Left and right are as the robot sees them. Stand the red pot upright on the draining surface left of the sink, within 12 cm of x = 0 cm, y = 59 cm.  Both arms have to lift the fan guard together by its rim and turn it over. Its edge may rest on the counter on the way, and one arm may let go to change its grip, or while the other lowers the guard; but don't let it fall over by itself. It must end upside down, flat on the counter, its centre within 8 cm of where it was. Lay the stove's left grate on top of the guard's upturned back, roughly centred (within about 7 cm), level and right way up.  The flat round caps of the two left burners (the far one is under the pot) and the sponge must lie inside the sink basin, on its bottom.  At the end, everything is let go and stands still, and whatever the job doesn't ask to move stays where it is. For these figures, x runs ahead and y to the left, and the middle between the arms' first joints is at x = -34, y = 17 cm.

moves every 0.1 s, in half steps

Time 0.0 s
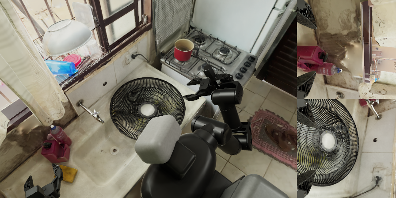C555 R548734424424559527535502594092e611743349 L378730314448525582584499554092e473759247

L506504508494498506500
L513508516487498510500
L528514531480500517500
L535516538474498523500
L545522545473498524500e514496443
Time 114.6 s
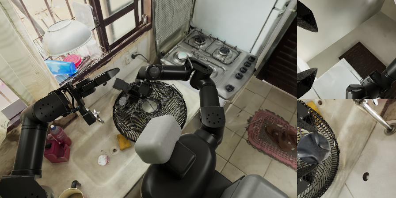C555 R462744408455584530522478595073e563693412 L475636377587476543483568571080e419662270

R459480363503456511500e462540493
R479488417500472508500e479526496
R493496467500490503500e493510499
R499500490
R500502494
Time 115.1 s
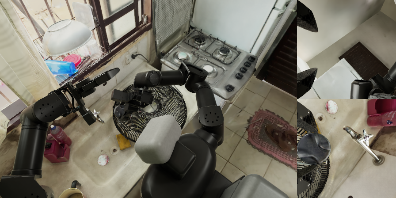C555 R458741394447582523507478597073e558698411 L475636377587476543483568571080e419662270

hold
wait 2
R496506490e497502500
R489520472492500497500e487504499
R480540449483500494500e475506497
R470558428477502491500e463510494
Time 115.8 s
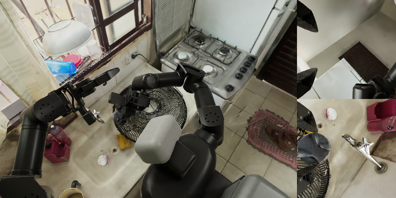C555 R454747386449584516508486599073e554699410 L475636377587476543483568571080e419662270

R468576411475506489500e451512490
R469590395470508484500e443512486
R475604392472508483500e438512483
R478612395476512482500e434510479
R486620404480514480500e431510473
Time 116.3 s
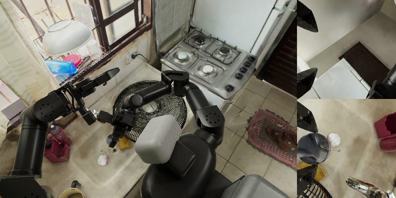C555 R446771360461592498518509598073e539701406 L475636377587476543483568571080e419662270

R493624417486516480500e431508470
R500628438493518482500e434506467
R506626458499518484500e438504466
R509618480504516487500e444502466
R508608500511516492500e449500466
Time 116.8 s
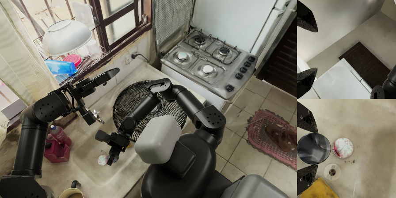C555 R445801347471596500536510593073e523703398 L475636377587476543483568571080e419662270

R507594518514514494500e455500469
R508578525514510497500e463498472
R503558534513510501500e472496477
R503540528510506501500e480498483
R503522520508502500500e487500490
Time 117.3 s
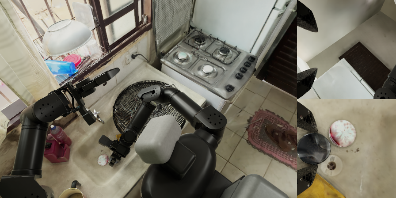C555 R445816353472595513544501590073e515702392 L475636377587476543483568571080e419662270

R500508508e494500494
hold
hold
hold
hold
R500498500500500500520
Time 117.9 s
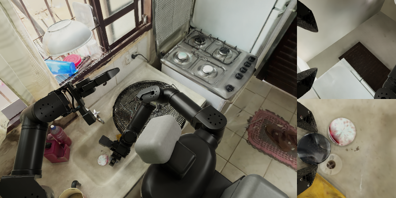C555 R445817354472595514544500590074e515702391 L475636377587476543483568571080e419662270

R499496499500500500520
R500498500500500500516
R501498499500500500507e507508504
Re507508504
R503502494
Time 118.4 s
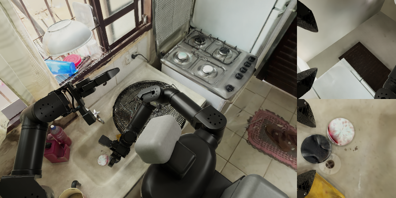C555 R445816354472595514544500590092e515703392 L475636377587476543483568571080e419662270

R503502497
hold
hold
hold
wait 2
R499480496e503494506
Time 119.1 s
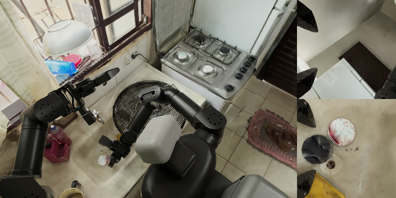C555 R445816354473595514544499590092e516702392 L475636377587476543483568571080e419662270

R494432486e510476516
R487376473500498506500e516456524
R485340470503494511500e520444528
R493344476506492511500e520446525
R496390484504494507500e514462517
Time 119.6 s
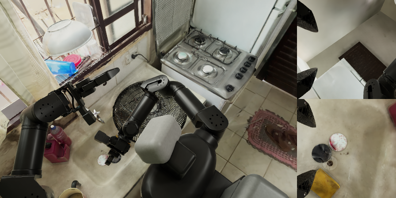C555 R445786349468593516541498591092e519694397 L475636377587476543483568571080e419662270

R497452492e506484506
R500488497
hold
hold
hold
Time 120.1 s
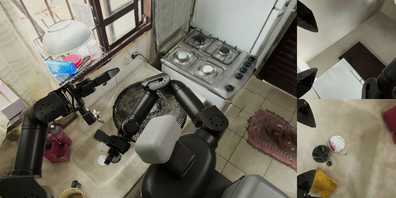C555 R444782348467593516540498592092e520692398 L475636377587476543483568571080e419662270

hold
hold
hold
hold
hold
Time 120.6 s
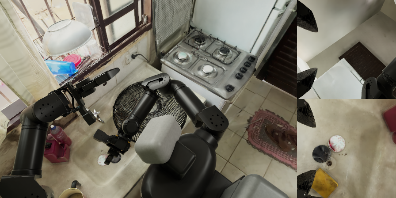C555 R445782348467593516540498592092e520692398 L475636377587476543483568571080e419662270

hold
hold
hold
hold
hold
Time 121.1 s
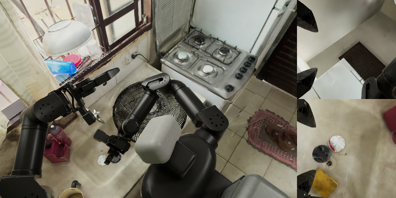C555 R445782348467593516540498592092e520692398 L475636377587476543483568571080e419662270

done
